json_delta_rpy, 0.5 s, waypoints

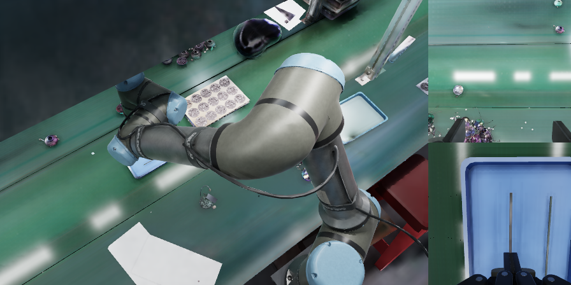R 636 -172 53, 0 0 -100, -100 0 0, 2. L 380 376 443, 50 0 -87, -2 -100 -1, 88. Camera 35 -21 1023, 41 -29 -86, -57 -82 0

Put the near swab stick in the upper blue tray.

{"right": {"position": {"x": 18.1, "y": -9.9, "z": -4.9}, "rotation": {"roll": -0.1, "pitch": 0.2, "yaw": -0.1}, "grip": 0.00}}
